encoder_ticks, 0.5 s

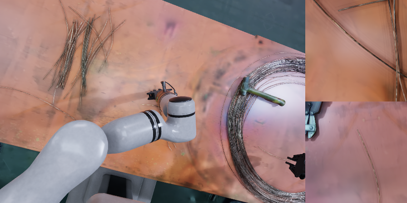R joints 18 65 -104 -48 -109 -74 253, 273 -580 83, 3 -12 -99, -99 9 -5, 13. L joints -88 -124 146 33 114 64 -93, 383 -21 21, 22 5 -97, -46 89 -6, 12. Camera 295 80 709, 7 -14 -99, 28 -95 15
2256,2790,870,1503,808,1203,4926,13,1042,637,3705,2418,3345,2772,990,12

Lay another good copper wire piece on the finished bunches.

2256,2790,870,1503,808,1203,4926,13,1040,608,3698,2356,3339,2748,1024,13
